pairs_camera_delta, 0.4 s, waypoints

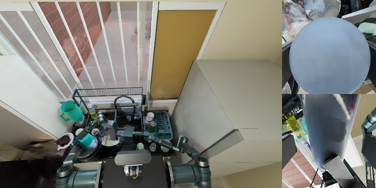R -229 377 1152, -99 -4 11, -12 36 -93, 80. L -274 344 1147, 21 64 74, 92 12 -37, 63. Camera 1544, 1 -65 -76

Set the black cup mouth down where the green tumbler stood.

R: position x=+7 y=-12 z=-17 rotation rx=-0.3 ry=+0.0 rz=-0.1 | L: position x=-6 y=-14 z=-16 rotation rx=+0.3 ry=+0.0 rz=+0.2 grip=-40
